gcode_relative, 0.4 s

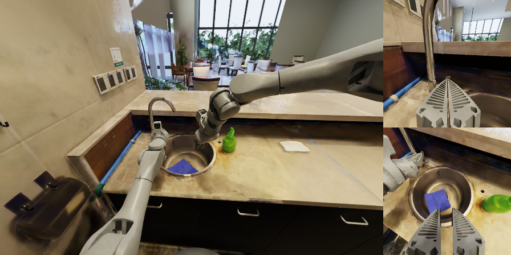R 576 -15 137, 41 19 -89, 41 -91 0, 35. L 792 234 102, 94 18 -29, 19 -98 0, 0. Base. Camera 50 23 591, 84 0 -54, 0 -100 0

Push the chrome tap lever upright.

T1 G91 G1 X0.0 Y0.0 Z0.0 A0.0 B0.0 C0.0 S36.5
T2 G91 G1 X-47.0 Y-10.1 Z35.4 A-0.2 B0.1 C-0.2 S36.0
